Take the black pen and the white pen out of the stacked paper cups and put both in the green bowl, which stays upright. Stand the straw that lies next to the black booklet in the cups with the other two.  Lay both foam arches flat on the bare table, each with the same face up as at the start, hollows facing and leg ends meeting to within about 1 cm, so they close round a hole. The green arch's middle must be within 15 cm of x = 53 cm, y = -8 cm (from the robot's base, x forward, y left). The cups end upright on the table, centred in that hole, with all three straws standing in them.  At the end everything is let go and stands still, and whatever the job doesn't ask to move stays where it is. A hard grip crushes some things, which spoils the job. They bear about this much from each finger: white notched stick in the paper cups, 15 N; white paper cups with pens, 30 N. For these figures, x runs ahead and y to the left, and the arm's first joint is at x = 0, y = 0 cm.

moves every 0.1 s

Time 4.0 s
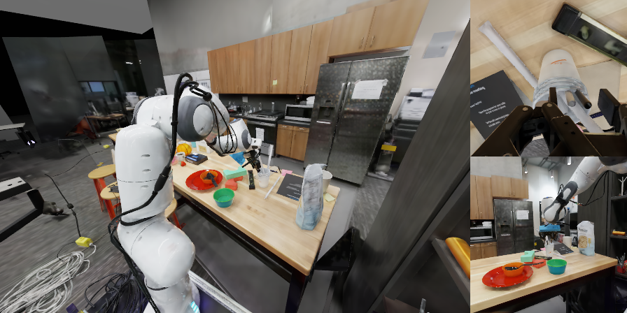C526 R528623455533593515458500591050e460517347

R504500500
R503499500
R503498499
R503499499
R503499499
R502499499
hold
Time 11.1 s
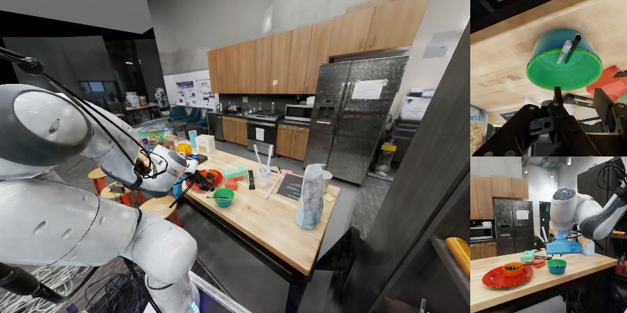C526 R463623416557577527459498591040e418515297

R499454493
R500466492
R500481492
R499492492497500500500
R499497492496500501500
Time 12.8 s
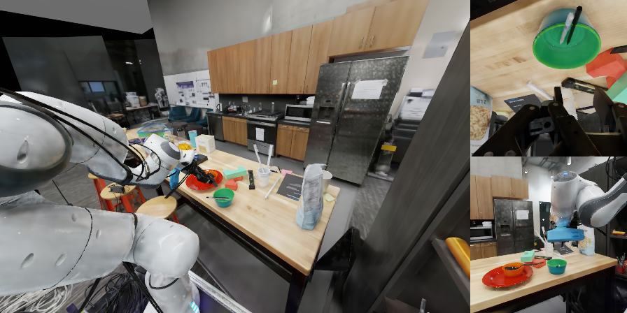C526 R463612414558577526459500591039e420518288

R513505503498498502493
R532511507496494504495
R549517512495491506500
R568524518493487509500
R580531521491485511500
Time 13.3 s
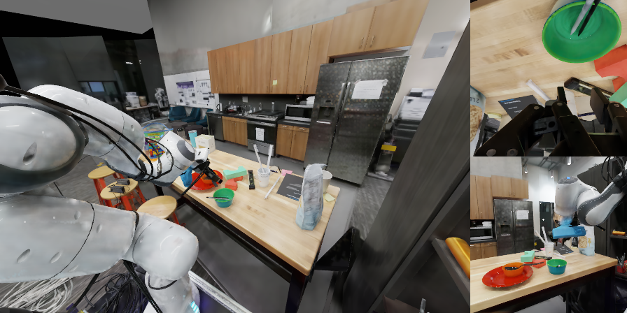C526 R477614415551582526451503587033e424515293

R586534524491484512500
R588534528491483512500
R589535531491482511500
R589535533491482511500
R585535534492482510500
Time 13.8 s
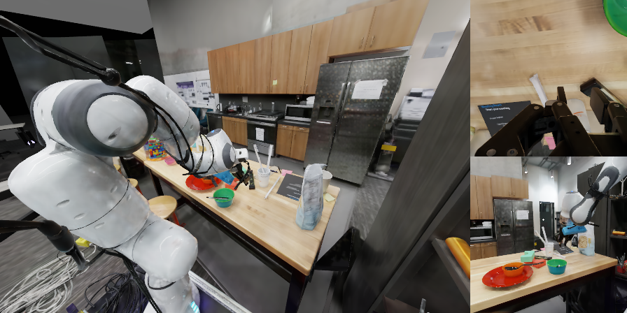C526 R510623420532592524434504575033e442510314

R562528530495486507500
R560527530496487505500
R542520525497490503500
R549520523497490504500
R556521520495489505500
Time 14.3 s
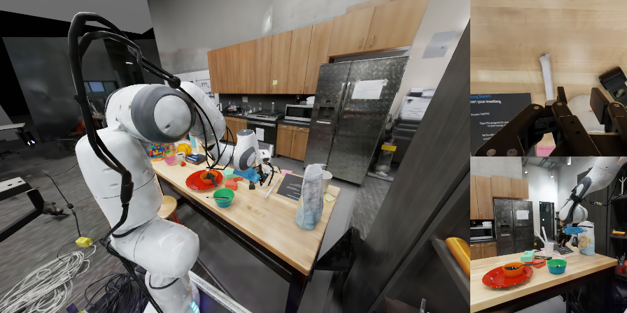C526 R529629427520595524423500563033e454512332

R552520517495490504500
R546518514495493503500
R531516510496496501500
R518512506497498501500
R510509504
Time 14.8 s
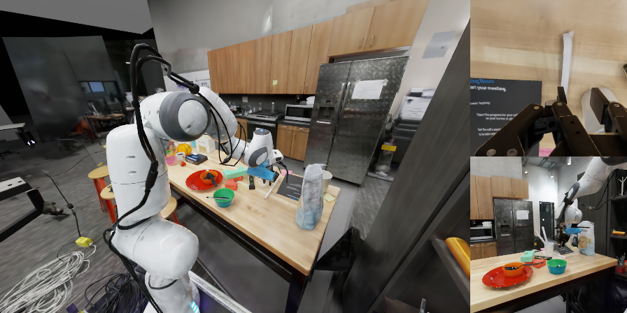C526 R540633431515596522418500557033e460516342

R506507501
R505506500
R505507499
R505507500
R503505500
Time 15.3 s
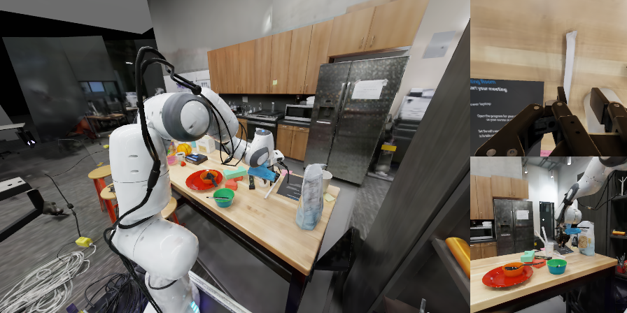C526 R542634431514597521418500557033e460516344

R502503501
hold
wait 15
R500506501
R501514503
R503529506500498500500
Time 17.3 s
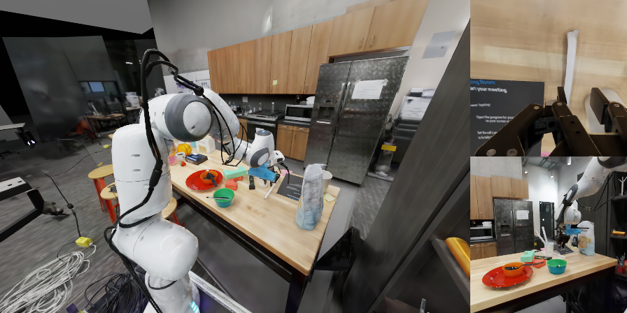C526 R542635432514597521418500557033e461517345

R505544510
R508550512501497499500
R512549514501497498500
R514539514501498497500
R514528513501498497500
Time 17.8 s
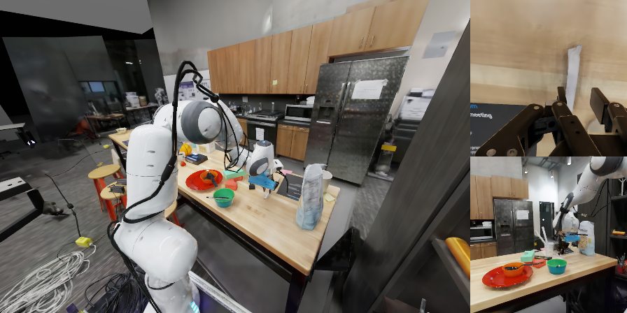C526 R541649433512597520417499555033e465522352

R513517512502499497500
R511509510502499497500
R509506508502499497500
R508505507502499498500
R508505506502499498500
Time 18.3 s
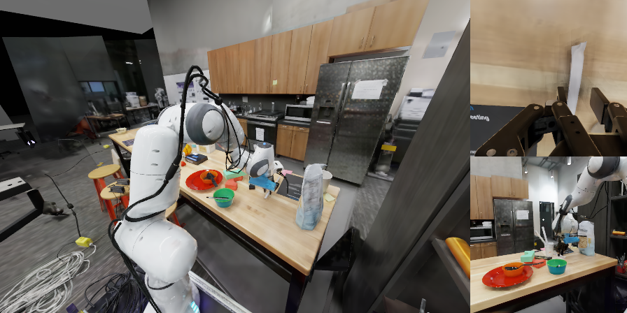C526 R542651434512597520417499555033e467523354

R508505506502499498500
R507506505502499498500
R505505504
R502504503
R501501502
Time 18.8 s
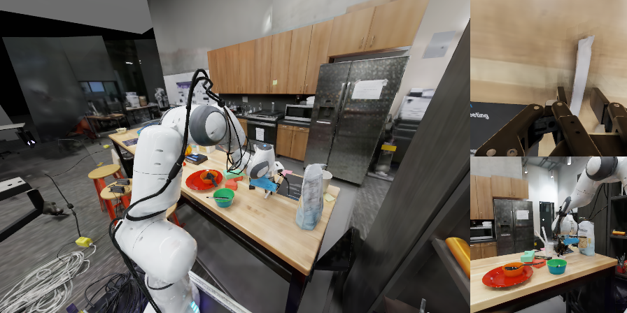C526 R544653436514597522416500555033e468525356

hold
R500498500
R499498499
R499499498
R498499498
R498499499
R498499499
R498499499
R499499498
R499499498
R499499498
R498499499
R498499499
R498499499
R498499498
R499499498
R499499498500500500466
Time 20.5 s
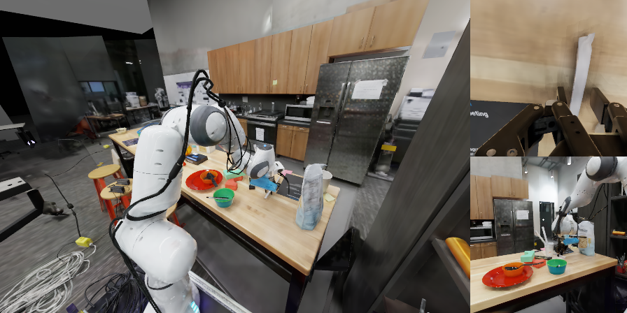C526 R544653436514597522416500555032e468525356

R499499499500500500466
R499499499500500500469
R499500500499500500478
R500500500499500500487
R500500500499500500489
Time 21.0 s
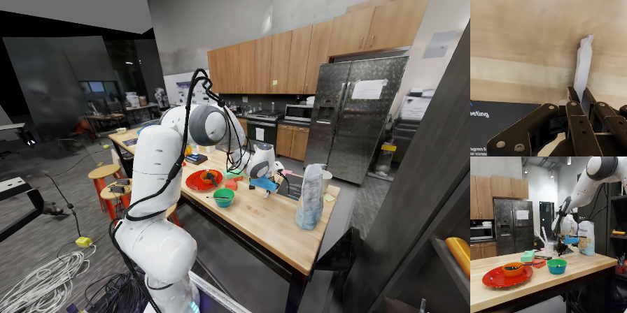C526 R544653436514597522416500555011e468524355

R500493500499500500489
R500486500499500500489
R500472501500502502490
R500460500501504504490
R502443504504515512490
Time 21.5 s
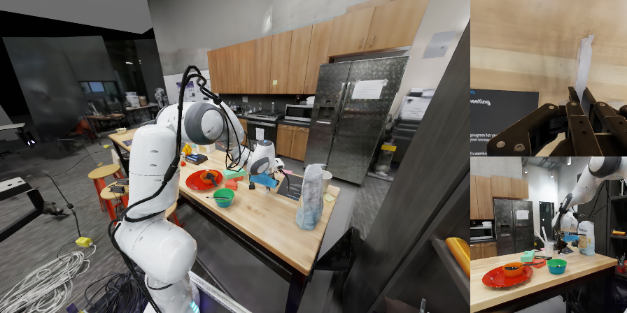C526 R543646437512597523417497556011e466522352

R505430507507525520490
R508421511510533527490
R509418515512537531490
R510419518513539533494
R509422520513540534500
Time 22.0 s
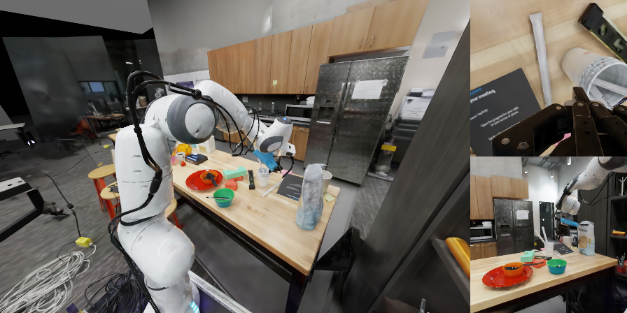C526 R545615440492593536453464581000e464517343

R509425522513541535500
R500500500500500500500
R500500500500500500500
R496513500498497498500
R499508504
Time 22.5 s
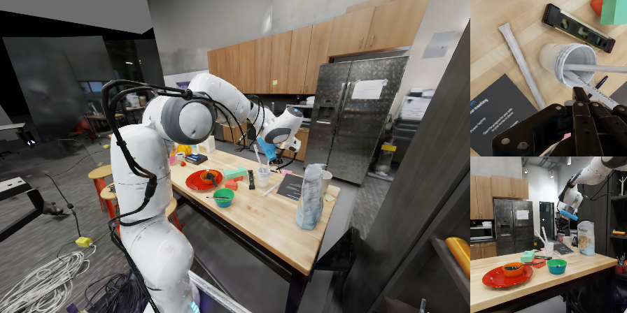C526 R545605441485589543471454584000e464516340

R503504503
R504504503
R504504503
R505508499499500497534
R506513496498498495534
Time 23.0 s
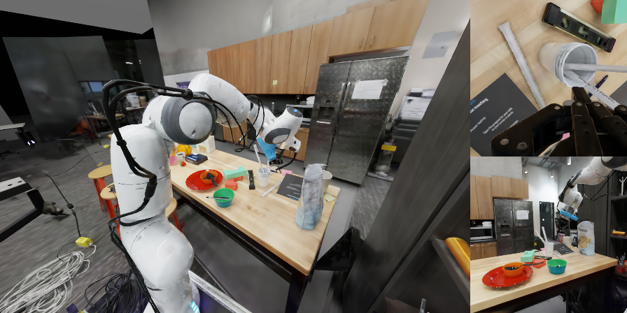C526 R545606441486589543471454584006e464516340

R508526486494494489531
R509537478491490483523
R501553476487484476514
R491564478484480471506
R478562490483479473500
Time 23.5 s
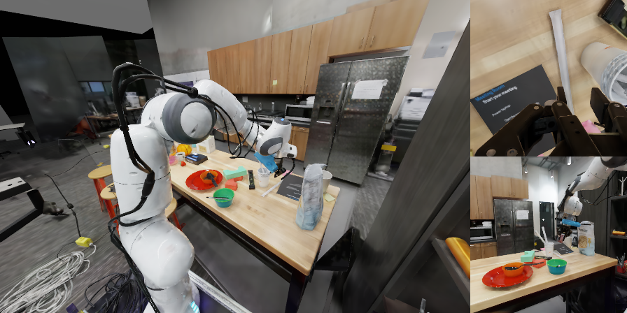C526 R548622433504596529448478583034e463516341

R469555501484481476500
R474538506489486483500
R483526507493491488500
R495514503496496493500
R503506500498499496500
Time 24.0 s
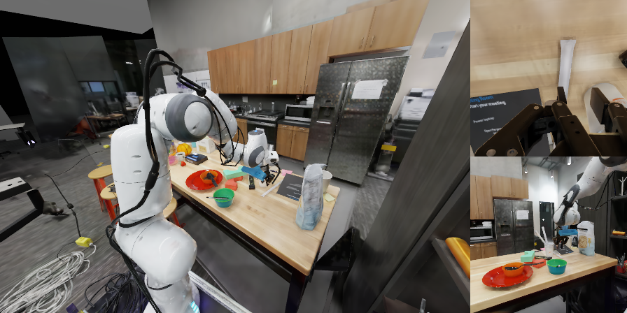C526 R538635434519597519432499573034e461517344

R507503499
R507502500
R507502500
R507502499
R506502500
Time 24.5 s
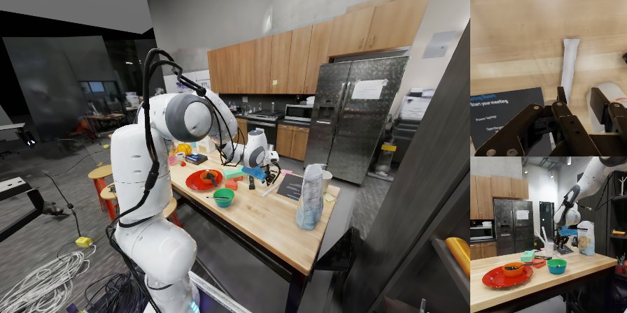C526 R539635434520596518432500574034e461517344

R504502501
R501502502
R500501503
R500500503
R501499502
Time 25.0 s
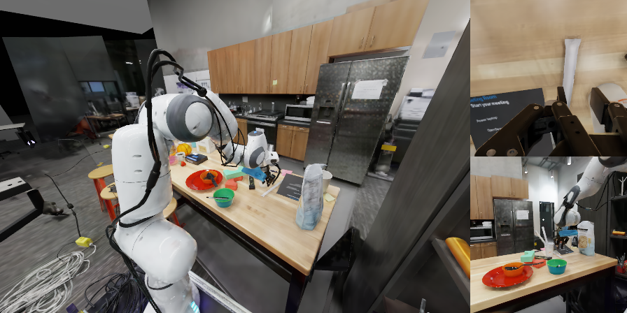C526 R539636434520596518433500574034e461517344

R502499501
R502499500
hold
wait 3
R501507501
R502514502
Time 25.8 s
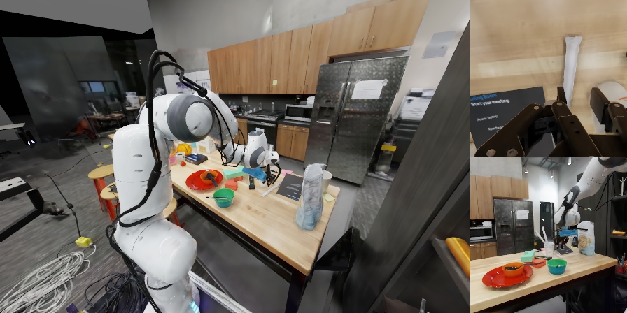C526 R540636434520596518433501574034e462517345

R505528505499499501500
R508540508
R509543510500499502500
R510541510
R508531509
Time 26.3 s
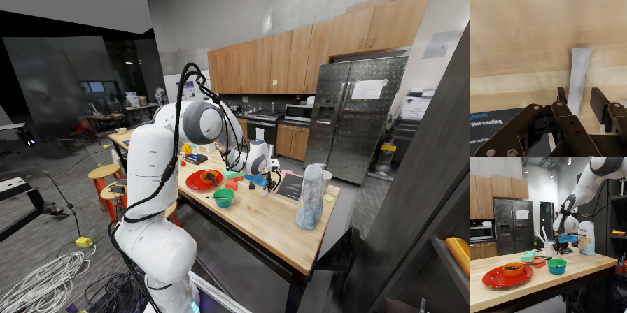C526 R541649435519597515433502574034e466522352

R507520508
R504509507
R501502506
R500500504
R499500502
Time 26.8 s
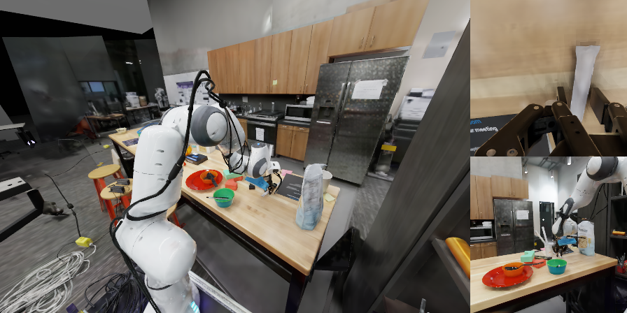C526 R543653437520597515433502574034e468525355

R499500502
R499500502
hold
hold
hold
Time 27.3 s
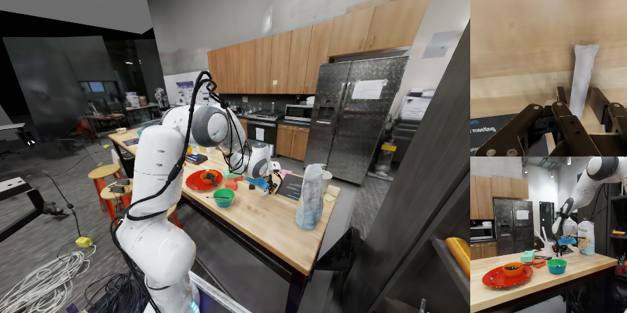C526 R543653437518597517432500574034e469525355

hold
hold
hold
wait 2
R499500499500500500466
R499500499500500500466
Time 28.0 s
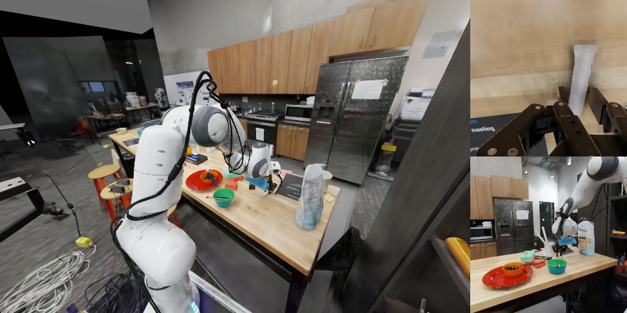C526 R543653437518597517432500573026e469525355

R499500499500500500468
R499500499500500500478
R499500499500500500484
R499500499500500500484
R499494499500500500484
R499488499
R499475499
R499462500500501500490
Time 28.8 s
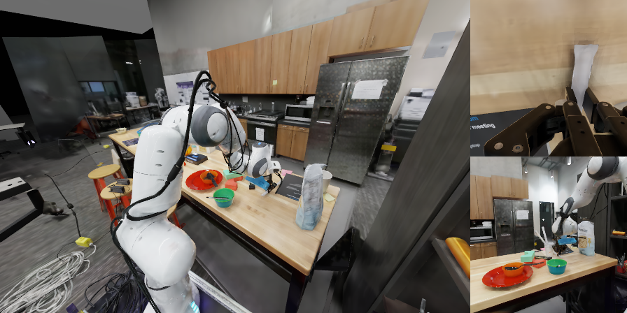C526 R543651438519596518432499573016e468524354

R496442501502505503490
R493427501504509505490
R489414501507514508490
R486408501508517510490
R485407502509519512490
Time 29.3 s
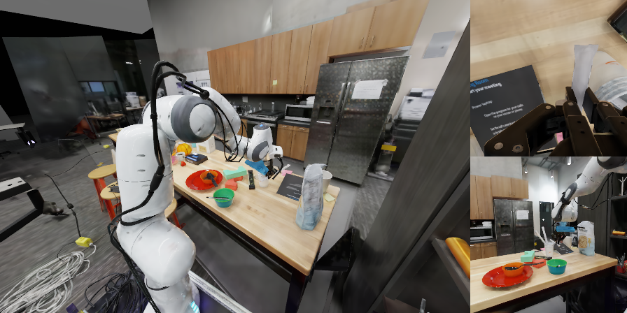C526 R543625442516595525442489581016e462517344

R485408504510520513490
R486411509512523516490
R488414513514526518490
R491425517515530524490
R492436519515532529490
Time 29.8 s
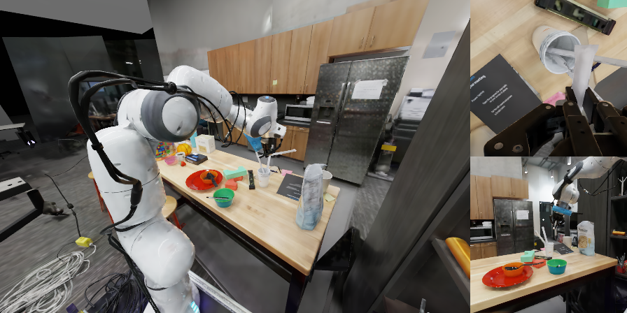C526 R540593447507591541474462589016e456513334

R494452519513532535490
R496464517511531538490
R497473516510530541490
R499479516509529542490
R500483516508528543490
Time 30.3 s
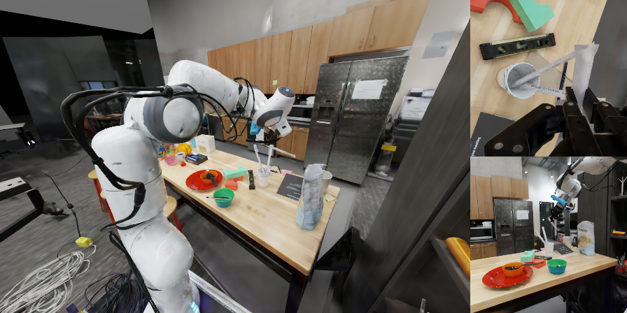C526 R538579453485580559530447579016e459513335

R500484516508527543490
R499484515508526544490
R498484515508526544490
R497484513508525544490
R496484513508525544490
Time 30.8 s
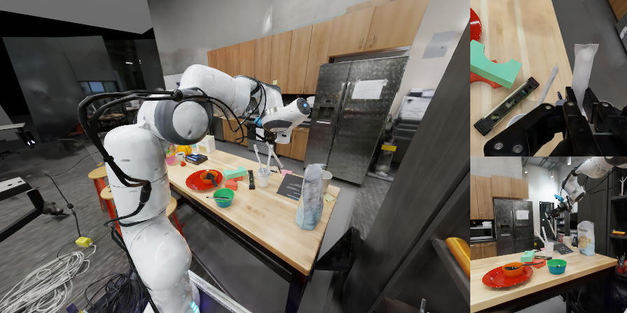C526 R539574460473558577578466553016e463515337

R494485510507522541490
R492487507507520538490
R491490504505514530490
R491492501503510523490
R491494499501506515490
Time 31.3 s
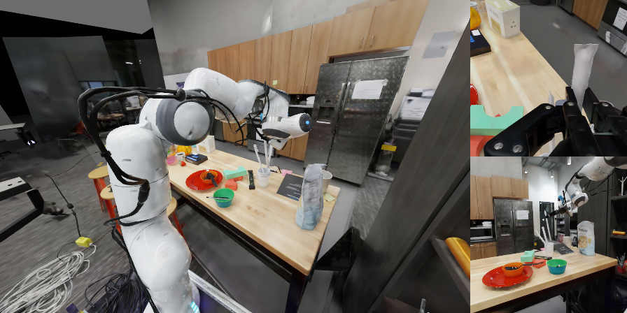C526 R539571463473540588595495532016e464515337

R491494498500503510490
R491494497499501506490
R491494497499500505490
R491494497499500504490
R491494497499500504490
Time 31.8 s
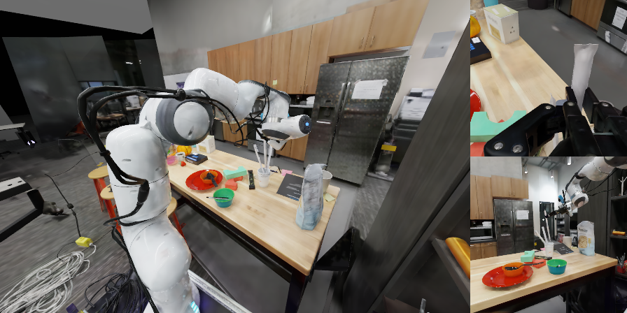C526 R539571463473539588595499530016e464515337

R492494497499500503490
R493496497
R495498497
R497501498
R498502499
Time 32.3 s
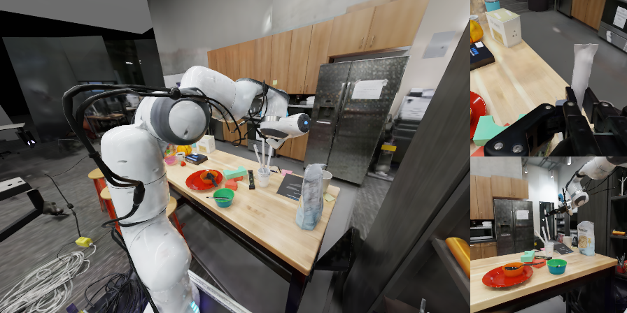C526 R537569463472538588596501529016e462514336

R500503499
R500502500
hold
hold
hold
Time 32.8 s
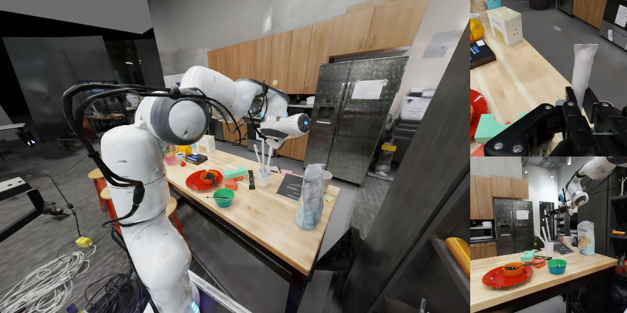C526 R537570462472539588595501530016e462515336

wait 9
R502506501
R502512501
R502522501
R502530501
R502536500
R502538500
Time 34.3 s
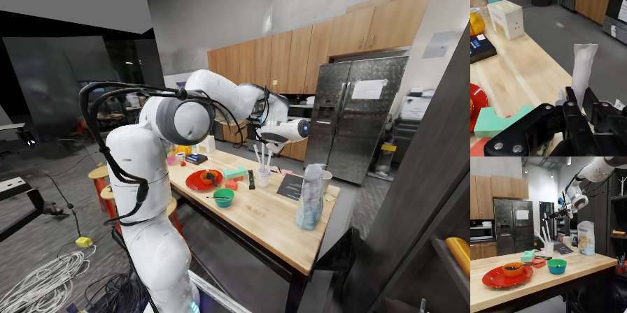C526 R537577462471540587595503531016e464516338

R502539501
R503540501
R503538501
R503536501502502499490
R503529501502502499490
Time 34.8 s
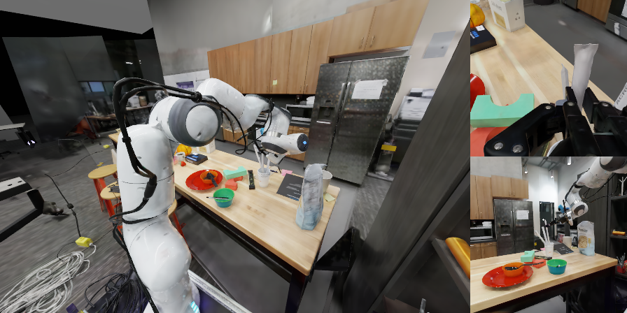C526 R537591462470540587595504532016e467518341

R503524501502502498490
R503515501502502498490
R503508501502502498490
R502504501502502498490
R502503501502502498490
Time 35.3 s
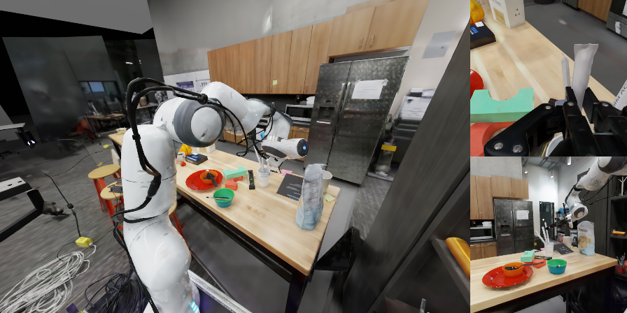C526 R537595462469540587595504532016e469519342

R502503501502502498490
R502503501502502498490
R502503501501502498490
R502503500
R501502500
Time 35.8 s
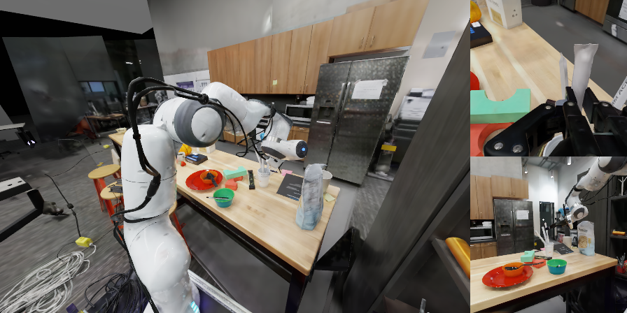C526 R537596463471539588595502531016e469519342

hold
hold
R500499500500501500529
R500499500500500500529
R499499499500500500529
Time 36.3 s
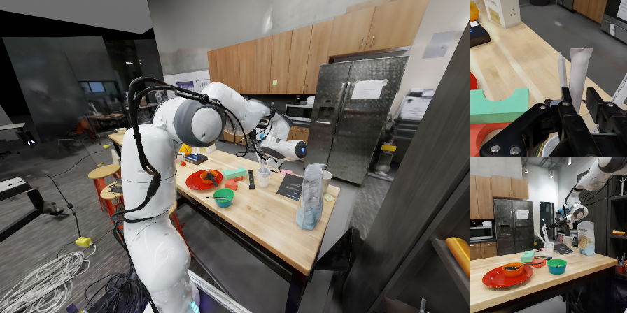C526 R538596463472539588595501530028e469519342

R499499499500500500521
R499499499500500500512
hold
R500497495
R502495490
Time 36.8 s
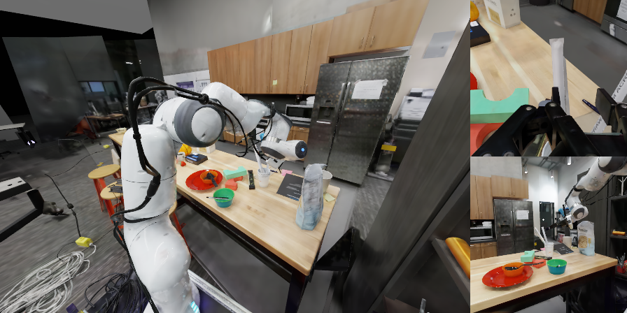C526 R538596462472539588595501530045e469518342

R506489478
R508485467
R509481457
R508479451
R504482457500497501500
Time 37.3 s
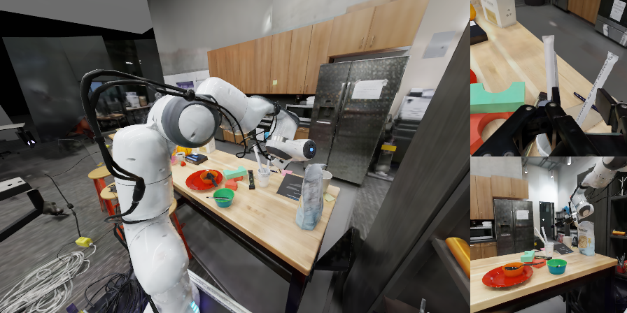C526 R544591451475538589596500528045e467516337

R500487466499497502500
R495493480499497502500
R493498490499497502500
R492500495499497502500
R493500496499497502500
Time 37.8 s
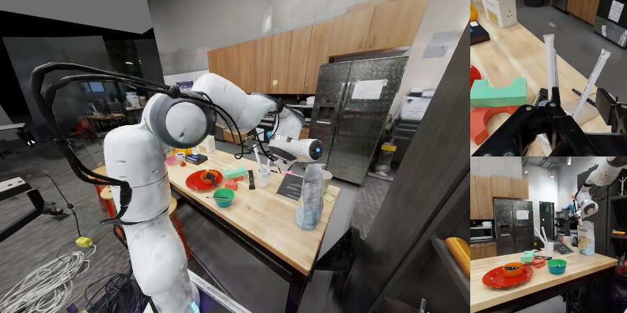C526 R545588446475538589596500527045e465515334

R494499496499497502500
R494499497499497502500
R496499497499497502500
R498499497
R500498499
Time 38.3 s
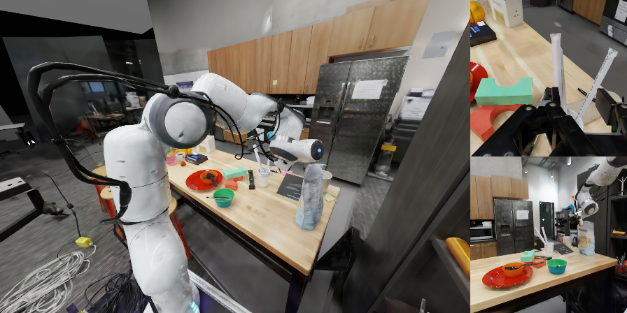C526 R543588444472538588595501530045e465515334

hold
R501499502
R501499503
R501500502
R502500502
